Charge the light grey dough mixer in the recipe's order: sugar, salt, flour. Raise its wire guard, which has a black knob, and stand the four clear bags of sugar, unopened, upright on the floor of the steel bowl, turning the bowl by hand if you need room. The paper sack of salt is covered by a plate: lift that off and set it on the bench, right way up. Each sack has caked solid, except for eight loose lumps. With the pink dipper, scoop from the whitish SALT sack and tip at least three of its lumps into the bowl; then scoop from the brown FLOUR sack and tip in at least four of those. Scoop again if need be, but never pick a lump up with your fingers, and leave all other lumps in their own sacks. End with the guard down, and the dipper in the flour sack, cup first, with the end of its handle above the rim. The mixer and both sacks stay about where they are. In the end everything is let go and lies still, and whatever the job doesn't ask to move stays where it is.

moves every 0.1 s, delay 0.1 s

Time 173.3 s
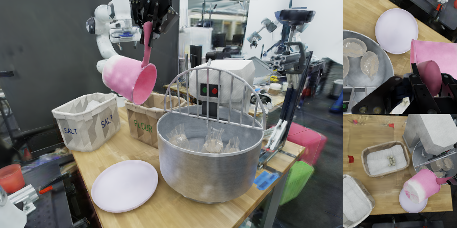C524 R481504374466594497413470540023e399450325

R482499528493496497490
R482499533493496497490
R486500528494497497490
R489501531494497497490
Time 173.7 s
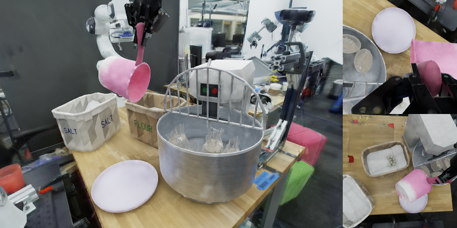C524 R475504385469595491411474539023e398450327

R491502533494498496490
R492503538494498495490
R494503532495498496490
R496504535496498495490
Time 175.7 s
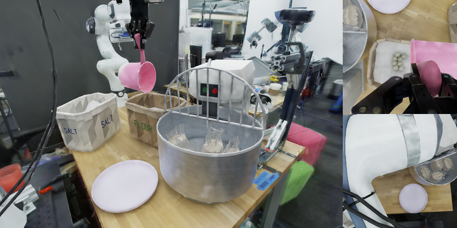C524 R467509438492599489413498550023e404459350

R506509515503504496490
R507509512503505497490
R507510510504505497490
R506512508504505498490
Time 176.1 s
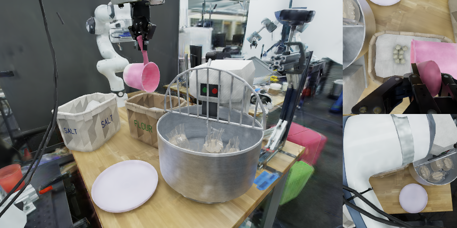C524 R469511443495600493417499555023e405460351

R505513506504505498490
R505513504504505499490
R504513503504505499490
R501510501503504500490
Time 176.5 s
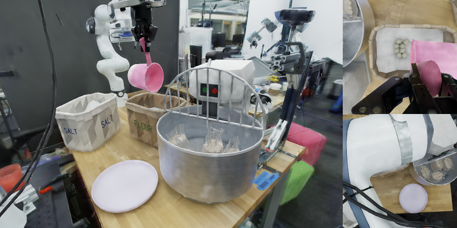C524 R471513445497600496420500560023e405460351

R498508499502502501490
R496505498
R496504498
R496504498
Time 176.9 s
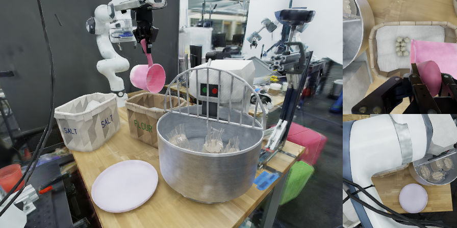C524 R472514446498600497422500562023e405460351

R497504498
R497504497
R497502497
R498501497
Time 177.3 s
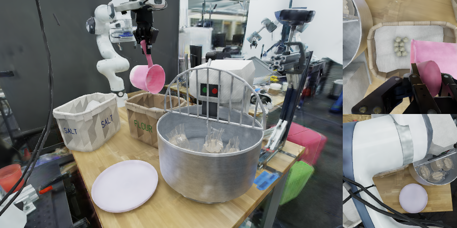C524 R472515446497600498422498563023e405460350

R498500498
hold
hold
hold
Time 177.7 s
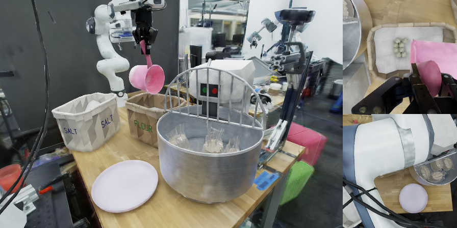C524 R471515445496600499422498563023e404459349

hold
hold
R501500502
hold
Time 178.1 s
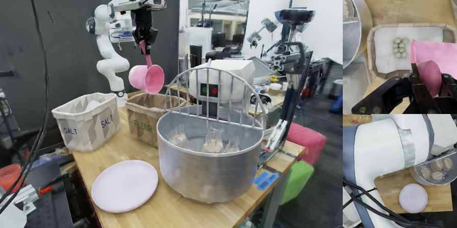C524 R471515445496600499421498562023e404459349

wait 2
R500514499502500502490
R498528497503500503490
R497542495504500505490
R496548491504500505490
R496549490503500505490
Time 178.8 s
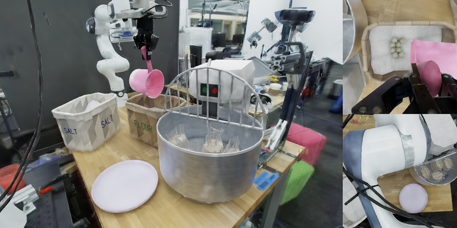C524 R471523446494600502421494562023e404459349

R497548490503500504490
R496531491502500503490
R496531493502500503490
R497533495503500503490
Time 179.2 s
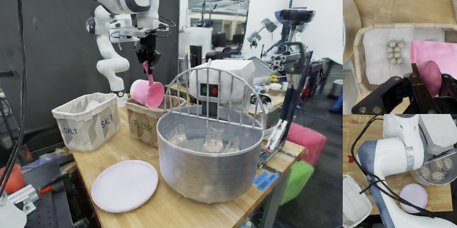C524 R472537445490599504422490562023e404458348

R497525496502500502490
R499529496
R499531498501500502490
R500533501
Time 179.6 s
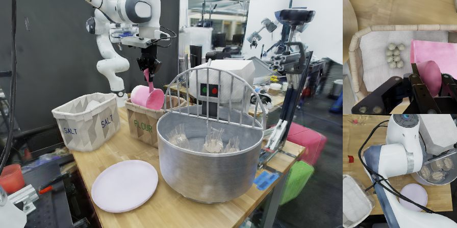C524 R472546444489599505422488562023e405459348

R500533502
R501530503
R500526503
R501520502
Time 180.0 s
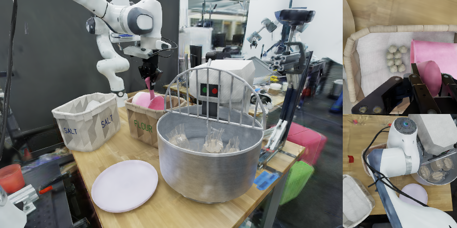C524 R472555444488599506422487562023e406460349

R503516500
R506509497
R508505495
R512502492500500500490
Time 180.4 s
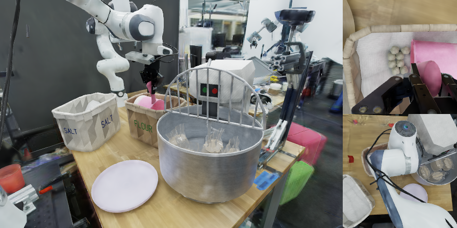C524 R474560443488599506422487562023e408461350

R515501489499500499490
R518501487498499497490
R520501485497499496490
R522500484495499494490
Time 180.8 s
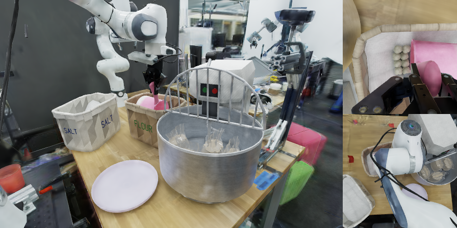C524 R477560441489599506423487562023e408461350

R522499483494499493490
R515494488492499491490
R509488494491499489490
R503484498489500487490
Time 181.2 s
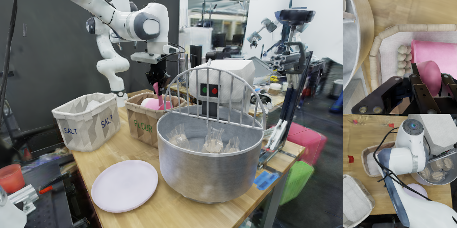C524 R482560437494600501421494561023e408461349

R498480501489501486490
R497479501488502485490
R497480499488502485490
R498481497487503485490
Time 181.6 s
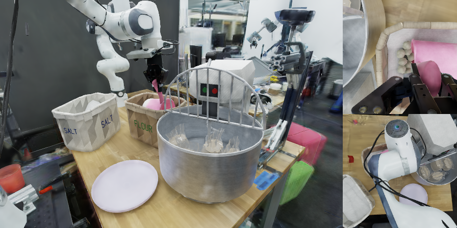C524 R482556438507600493420509560023e406460350

R499482497487503485490
R500483496488503485490
R501483497488503485490
R503485496490503488490
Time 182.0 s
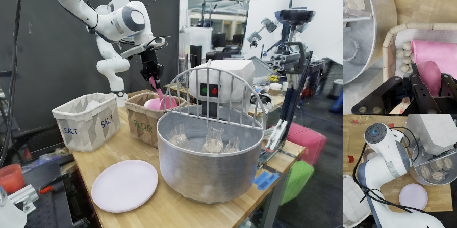C524 R480553439520597483423526558023e403460352

R505487495491503490490
R507488495492503491490
R508489496493503491490
R508490497493503491490
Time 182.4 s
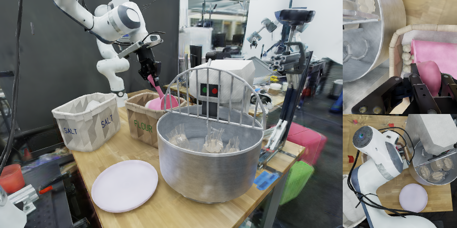C524 R480550438527594478425535556023e401460353

R508491497493503491490
R503492501492503489490
R499493505491503488490
R494494509490503486490
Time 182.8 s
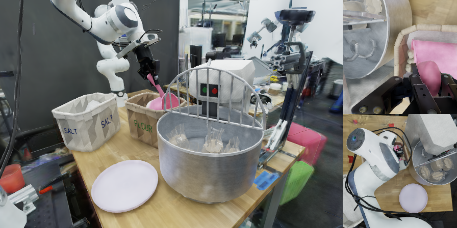C524 R479549438532591473427542555023e400460354

R491495512489503486490
R489493514489503484490
R489492516489503483490
R488487518490503484490
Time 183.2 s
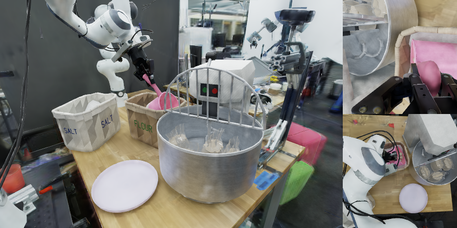C524 R475549441542584466432554550023e398462358

R487484519490503485490
R485474521493503488490
R483466522496503491490
R489450518500503497490
